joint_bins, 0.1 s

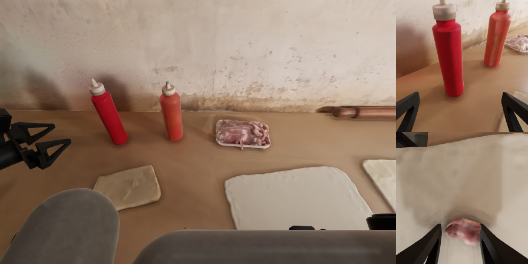R joints -53 82 -111 -133 -4 22 -20, 167 -151 19, -6 35 -94, 99 10 -2, 41. L joints 29 40 57 -109 38 15 -77, 431 446 184, 77 -60 -21, -62 -79 -1, 89. Torso joints 707. Base. Camera 65 61 573, 70 0 -72, 0 -100 0

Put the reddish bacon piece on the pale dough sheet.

127 130 127 126 128 128 127 125 128 128 128 128 128 128 128 252 128 128 128 128
